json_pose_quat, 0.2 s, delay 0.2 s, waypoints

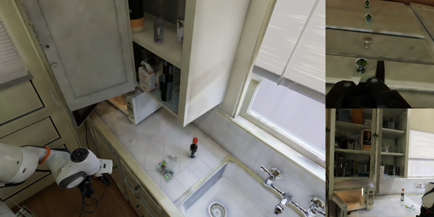R 395 -81 85, 20 3 -98, 18 98 7, 58. Camera 107 -622 1098, 63 39 -68, 53 -85 0
{"arm": {"position": [0.395, -0.081, 0.085], "rotation": [0.099, 0.092, 0.991, 0.026], "gripper": 0.058}}

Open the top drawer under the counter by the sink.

{"arm": {"position": [0.424, -0.109, 0.025], "rotation": [0.132, 0.115, 0.984, 0.003]}}
